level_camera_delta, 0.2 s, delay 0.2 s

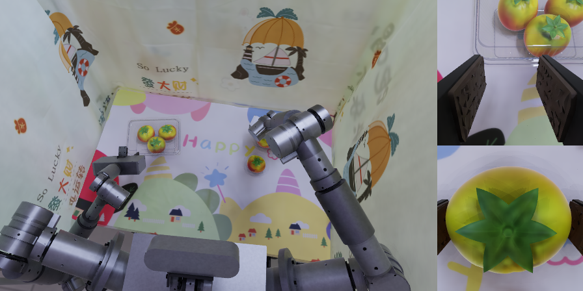R 215 1142 537, 9 98 20, 87 2 -49, 78. L -308 1046 418, 5 81 59, 100 -7 1, 36. Camera 1180, 1 91 41, 100 -1 0

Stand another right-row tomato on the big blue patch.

R500500501500500499490 L500500500500500500499
